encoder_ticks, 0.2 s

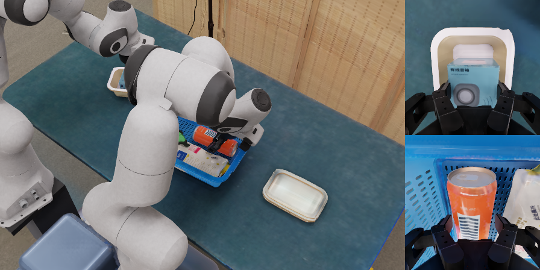R joints 1 21 8 -136 52 150 -2, 483 -119 44, 0 44 -90, -99 -14 -7, 66. L joints 1 17 1 -137 3 156 15, 515 275 71, 5 3 -100, -86 -50 -6, 62. Camera -243 -624 1204, 49 38 -79, 61 -79 0
2062,2289,2143,506,2637,3759,2025,66,2059,2238,2065,491,2081,3829,2215,62

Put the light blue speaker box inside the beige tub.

2062,2297,2143,512,2639,3766,2021,66,2059,2246,2066,489,2082,3853,2213,22
